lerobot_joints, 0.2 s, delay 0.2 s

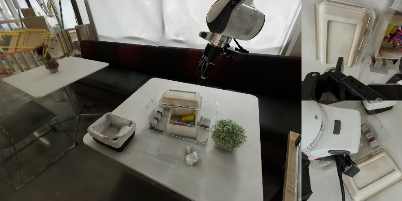R joints -41 3 20 -136 29 148 -76, 525 -166 209, 29 17 -94, -51 86 0, 88. Camera 270 473 542, 56 -61 -56, -77 -64 -7
{"j1.pos": -40.6, "j2.pos": 2.6, "j3.pos": 19.5, "j4.pos": -136.0, "j5.pos": 28.8, "j6.pos": 148.4, "j7.pos": -76.1, "grip.pos": 100}

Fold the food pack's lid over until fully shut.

{"j1.pos": -40.6, "j2.pos": 3.4, "j3.pos": 19.5, "j4.pos": -135.3, "j5.pos": 29.2, "j6.pos": 148.5, "j7.pos": -76.7, "grip.pos": 100}
